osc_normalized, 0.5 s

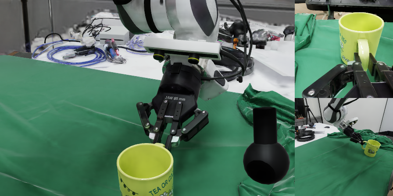R 448 -142 76, -87 -11 -48, -12 99 -1, 17. Camera -152 -398 459, 83 39 -40, 42 -91 0

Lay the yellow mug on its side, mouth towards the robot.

[-0.039, -0.024, 0.163, 0.086, -0.550, -0.061, 1.00]
